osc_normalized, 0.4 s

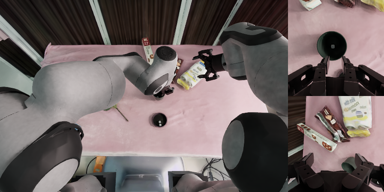R 556 -307 202, 34 54 -77, -76 -31 -57, 85. L 464 -120 117, 3 0 -100, -38 -93 -1, 27. Camera 119 -53 857, 40 2 -91, -2 -100 -3

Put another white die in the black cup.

[0.000, 0.000, 0.000, 0.000, 0.000, 0.000, -1.00, -0.310, -0.009, -0.136, 0.004, 0.000, 0.238, 0.37]
